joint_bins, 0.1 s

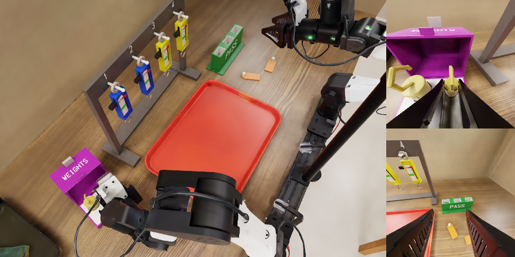R joints -6 30 28 -19 1 0, 263 -278 245, 93 -11 -35, -12 -99 1, 57. L joints 20 120 38 54 32 16, 443 317 42, 89 -24 -39, -26 -97 1, 24. Camera 110 415 794, 26 -44 -86, -86 -51 0

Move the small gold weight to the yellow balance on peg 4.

128 128 128 128 128 128 157 125 117 126 120 125 126 57
